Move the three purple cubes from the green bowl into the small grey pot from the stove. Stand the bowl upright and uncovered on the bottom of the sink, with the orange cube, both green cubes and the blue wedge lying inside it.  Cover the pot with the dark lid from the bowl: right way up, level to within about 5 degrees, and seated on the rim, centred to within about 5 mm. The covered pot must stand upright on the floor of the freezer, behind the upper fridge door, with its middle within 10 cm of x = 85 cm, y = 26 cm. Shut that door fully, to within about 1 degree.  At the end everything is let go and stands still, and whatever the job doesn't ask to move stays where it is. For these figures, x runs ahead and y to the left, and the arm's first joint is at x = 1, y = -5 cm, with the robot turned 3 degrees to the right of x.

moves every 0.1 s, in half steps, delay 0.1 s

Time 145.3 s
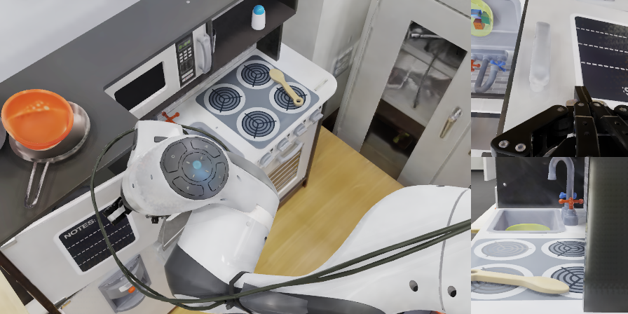C556 R453678353460584536434501425000e584599281

R457492518506500508500
R455490517506500506500
R455490517506498506500
R457492514506498506500
R461494510506496504500
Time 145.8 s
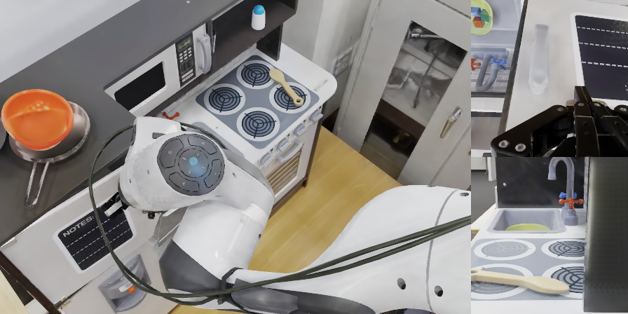C556 R452678355459584537433500426000e582600281

R464494506506496504500
R466494504506496504500
R466494504506496504500
R466494504506496504500
R470496504504498504500
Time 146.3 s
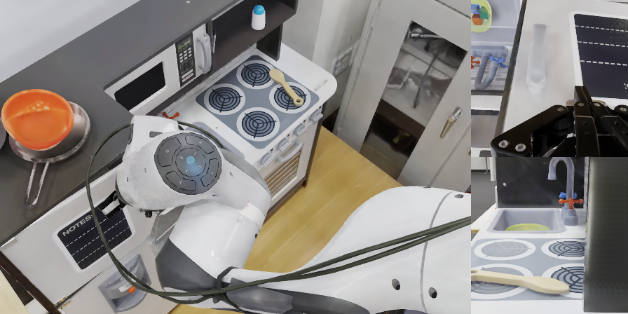C556 R450678356459583537433500426000e580601281

R480498505
R488498503
R496496506
R498494508
R500492508
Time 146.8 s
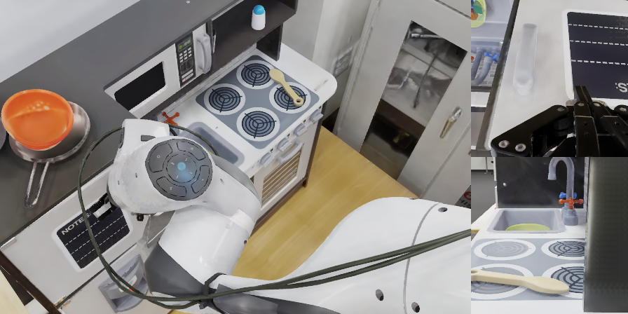C556 R447678355458582538434500425000e578603279

R500492508
R500492508
R500492508
R500492508
R500492508
R500492508
R515490491
R532486474
R551484453
R570488432
R583502417494500500514
R589516411488498499509
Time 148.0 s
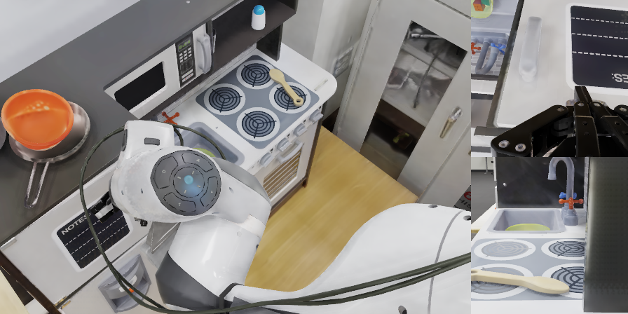C556 R450672353457579543433504426001e583601277

R582530425484496497523
R572544440480494495513
R561554453480494493530
R554554461484496491519
R550550465486494491532
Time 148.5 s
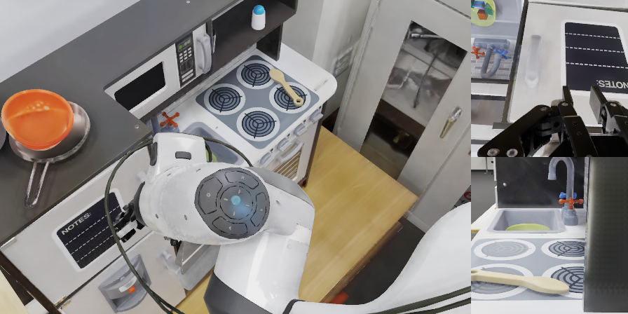C556 R460668344455579541434502425029e597595276

R548546465488494491525
R548542469490496491531
R548540473492498492522
R545540477493498490513
R545538479495498490520
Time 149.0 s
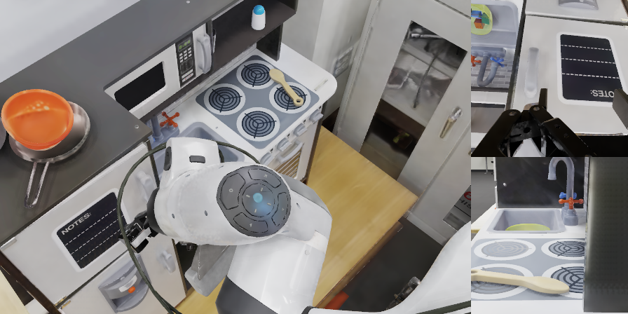C556 R464668340454581537437500422072e601595274

R545540481495498490516
R545540479493498490514
R543542480493500490500
R537544484493500490500
R535544486493500490500
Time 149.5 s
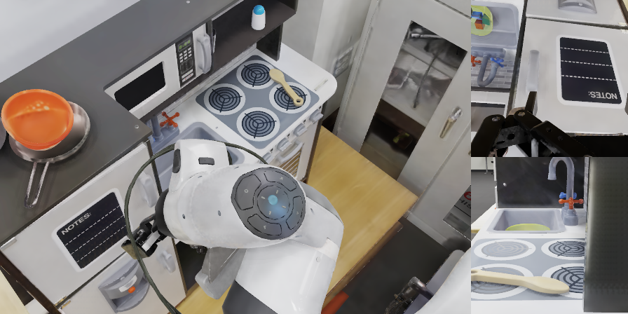C556 R466667338453581536438500421090e603595270

R531546488493500490500e506500496
R531546488493500490500e504500498
R529546488493502490500
R525538489494502492500
R515524491496500494500
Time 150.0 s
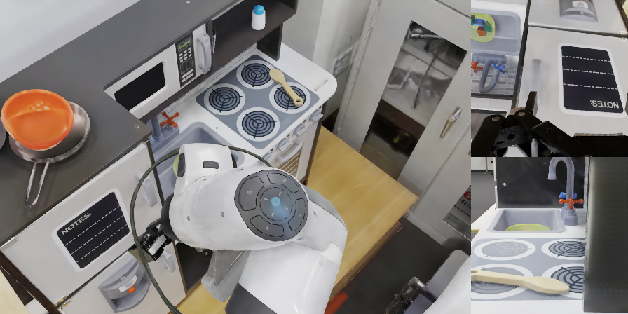C556 R469671338456582535438500421090e604595269

R508510494
R502502498
hold
hold
hold
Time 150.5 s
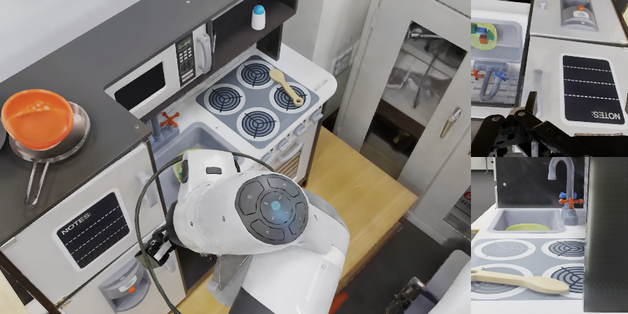C556 R471673337457584534438501421090e604595269

hold
hold
hold
hold
hold
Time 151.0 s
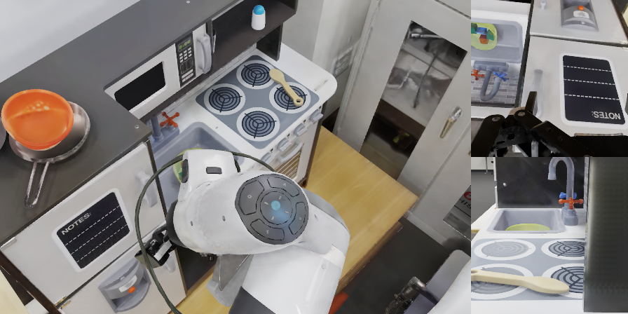C556 R471673337457584534438501421090e604595269

hold
hold
hold
hold
hold
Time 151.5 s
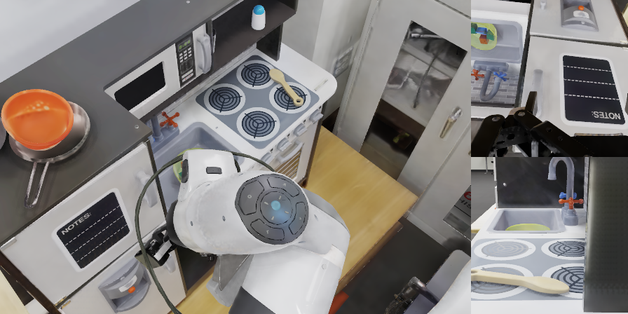C556 R471673337457584534438501421090e604595269

done
